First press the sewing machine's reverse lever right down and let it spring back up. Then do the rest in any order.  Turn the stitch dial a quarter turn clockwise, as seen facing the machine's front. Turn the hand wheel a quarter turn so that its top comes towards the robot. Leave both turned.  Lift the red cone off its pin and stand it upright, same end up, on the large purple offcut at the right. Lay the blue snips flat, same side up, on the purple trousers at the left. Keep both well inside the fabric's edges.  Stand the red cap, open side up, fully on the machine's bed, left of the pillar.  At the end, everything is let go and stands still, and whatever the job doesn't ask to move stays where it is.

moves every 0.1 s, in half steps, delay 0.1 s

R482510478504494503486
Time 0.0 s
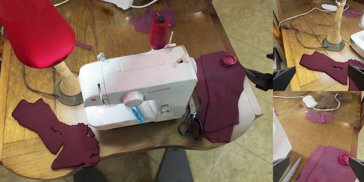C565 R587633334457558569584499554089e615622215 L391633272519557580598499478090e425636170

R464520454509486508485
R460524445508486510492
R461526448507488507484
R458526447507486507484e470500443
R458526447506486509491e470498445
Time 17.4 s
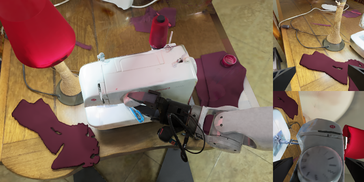C565 R495638309408517537482402500079e616581269 L391633272519557580598499478090e425636170

R498500500500500502466
R500498502500500502480
R500498500500500500485
R500498502500500500485
R500498502500500500485
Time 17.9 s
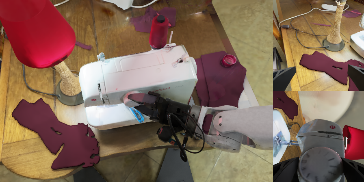C565 R495638309408517536482402500061e615582271 L391633272519557580598499478090e425636170

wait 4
R500498500497500516490
R500496500496502532490
R500498502495502538490
R498498502495502538490
R498498502495502538490
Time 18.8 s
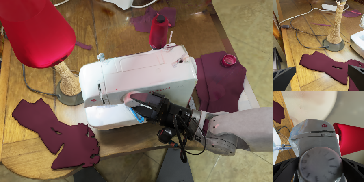C565 R495638309407495537508400506061e611587277 L391633272519557580598499478090e425636170

R498498502495500538490
R500498502495500538490
R500498502495502538490
R498498502495502538490
R498498502495502538490
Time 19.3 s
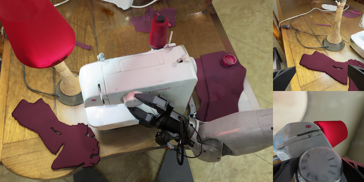C565 R495637309415466539542410512061e602600285 L391633272519557580598499478090e425636170

R500498502495502536490e475570503
R500496502495502536490e479574492
R499496504495502538490
R500496502494502540490
R500496502494502540490e483586462
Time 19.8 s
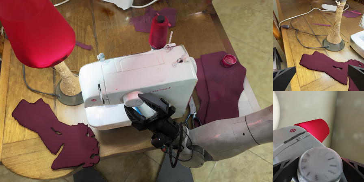C565 R495637309431442543570430516061e595618284 L391633272519557580598499478090e425636170

R500496502495502538490
R501496504495504538490
R501496504492504539490e479594422
R501496504492504539490
R501496504492504539490
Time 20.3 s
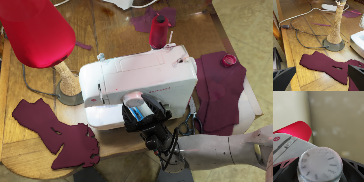C565 R496637309455425548589459519061e589640270 L391633272519557580598499478090e425636170

R501496504492504539490e448578410
R501496504492504539490
R501496504495504524490
R499496504498502508490e486514479
R500496502
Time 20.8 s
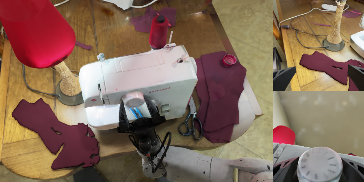C565 R496637309475419553597483519061e580653255 L391633272519557580598499478090e425636170

R500496502
R500496502
R500496502
R500496502
R500496502
R500496502500500500528
R500496502500500500528
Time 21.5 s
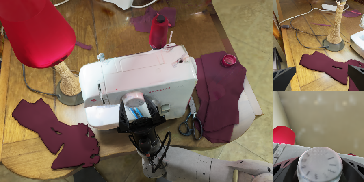C565 R496636310475419552597483519068e580653254 L391633272519557580598499478090e425636170

R500498502502500500520
hold
hold
hold
hold
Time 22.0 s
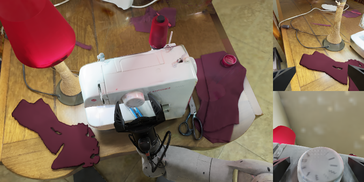C565 R496636310475418552597483519088e581653253 L391633272519557580598499478090e425636170

R507508477496500499500
R511516455494498499500
R513526464482488497500
R513530484471482492500e552486451
R514530489469480492495e557480448
R520530492469482494495
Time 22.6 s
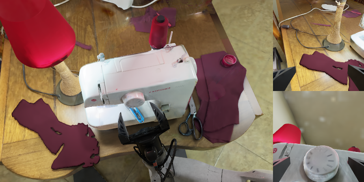C565 R498642303466430563593484532086e589650247 L391633272519557580598499478090e425636170

R518528493469480494494
R514528491469478492500
R513528488469478492500
R514528491469480492500e551454498
R512528490469480492495e549452501
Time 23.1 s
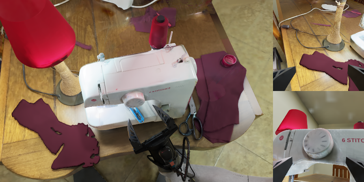C565 R502649303450452572584491553081e603641245 L391633272519557580598499478090e425636170

R512528492469480494495
R512528492469482492495
R512526492470484488500
R509528494471492480495
R509532496472498476500
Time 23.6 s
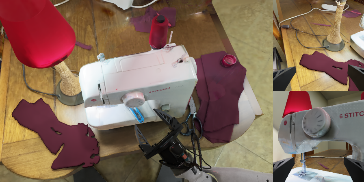C565 R505657302437480575577500564073e613629247 L391633272519557580598499478090e425636170

R507530493472498476495
R507530495472498476500
R503514496484498487500
R502510498486498489500
R504522499481500484500
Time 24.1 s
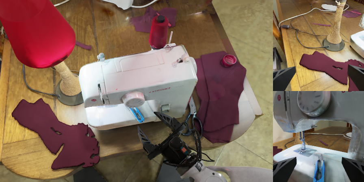C565 R506664301435507576576500565069e617621248 L391633272519557580598499478090e425636170

R502516498485500485500
R500506498491500492500
R500504500493500495494
R502512500491498492494
R502510500491498492500
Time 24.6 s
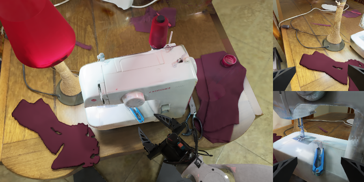C565 R507668301437521574576500565064e619618249 L391633272519557580598499478090e425636170

R504510501490500490500
R502508500489500492500
R500506500493500495500
hold
hold
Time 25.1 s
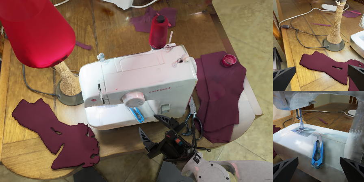C565 R507670301438530573576500565063e619617250 L391633272519557580598499478090e425636170

hold
hold
R486506518496502497488
R473514531495506495488
R477506526498506500494
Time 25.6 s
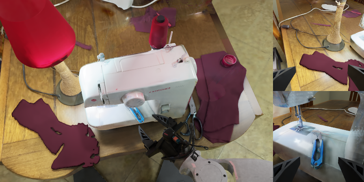C565 R505671304441534573577500563053e617619251 L391633272519557580598499478090e425636170

R480506518498504500488
R484510521498504498488
R482508521498506500493
R486508518
R490504510
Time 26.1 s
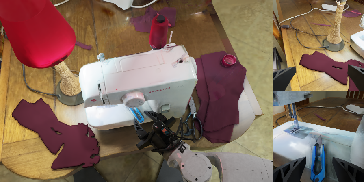C565 R500673309444535575580500560041e613627252 L391633272519557580598499478090e425636170

R494508509
R495510507
R497510505500502498500
R497510505
R495510505
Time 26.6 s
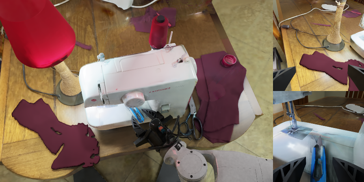C565 R499675311445535575581500559041e611629253 L391633272519557580598499478090e425636170

R495510505
R498506502
R498504500498500500460
R500504500498500500460
R500502500500498500475
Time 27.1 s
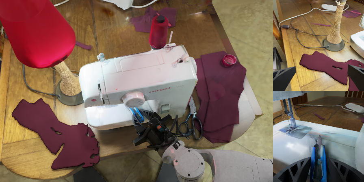C565 R498676311445536575581500559019e610630253 L391633272519557580598499478090e425636170

R500502498500498500482
R502502500500500500482
R500502500500500500482
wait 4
R503486476500494500490
R503468452500488500490
R495466434500476502490
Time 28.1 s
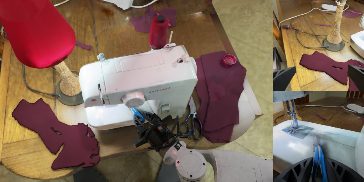C565 R499673307442535573578500563019e611628253 L391633272519557580598499478090e425636170

R487474430502470502490
R469488453502476500490
R445494471500482502490
R429496490501486504490
R427500500502490502490
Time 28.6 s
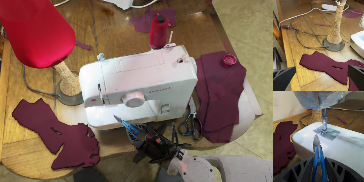C565 R489671297428534560564500577019e612627254 L391633272519557580598499478090e425636170

R425502506502492502490
R425500506501490504490e447546530
R425502506501490504490e447538532
R426502504502490502490
R426502504500490502490
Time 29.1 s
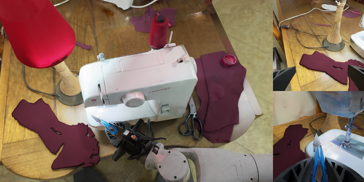C565 R471672299423533554557499582019e599639260 L391633272519557580598499478090e425636170

R426502504499492504490
R427502506501492504490
R426504504502490502490
R427504506502492502490
R426502504500492502490
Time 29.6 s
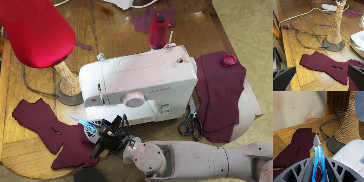C565 R452674301418531549551500586019e584646265 L391633272519557580598499478090e425636170

R426502504500490502490
R426500504502490502490
R428504504502492502490
R426504504500490502490
R428502504502490502490e438496526
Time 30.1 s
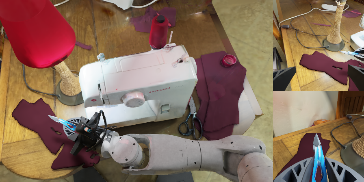C565 R434676302414530542544500590019e568649270 L391633272519557580598499478090e425636170

R427500506502492502490
R428506504502490502490
R427508506502490502490
R431514511500492498490
R432516513498494498490
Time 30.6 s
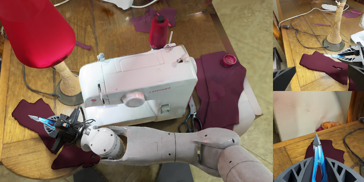C565 R416679305411530535537499593019e553648274 L391633272519557580598499478090e425636170

R460508506
R471516511497504493490
R470524517496506489490
R468520516496506491490
R484508511497504495490
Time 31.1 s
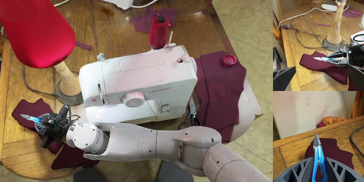C565 R408685308414536536539500592019e541647275 L391633272519557580598499478090e425636170

R490508508497504495490
R489512512497504495490
R487510512497504495490
R490508508
R493504507498502498490
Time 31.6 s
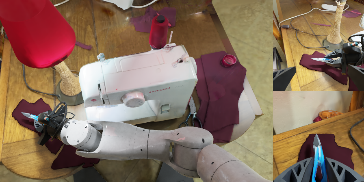C565 R406689311417541538542500591019e536646274 L391633272519557580598499478090e425636170

R495504505
R493502505498502498490
R493504505
R491502504500502498490
R493502503
